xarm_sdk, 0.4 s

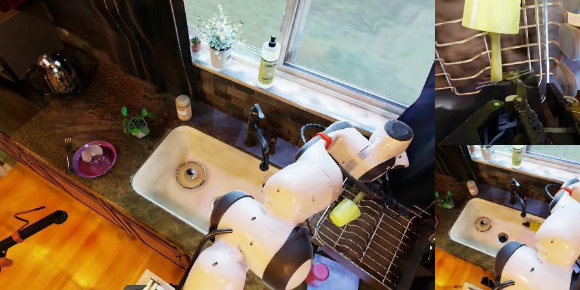R 720 -207 170, 14 -5 -99, 29 96 -1, 29. Camera 78 -28 1074, 46 29 -84, 54 -84 0
arm.set_servo_cartesian([720.2, -206.7, 169.5, -179.7, 8.8, 163.1])
arm.set_gripper_position(279)

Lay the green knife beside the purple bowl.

arm.set_servo_cartesian([707.7, -246.6, 128.1, -180.0, 9.6, 162.7])
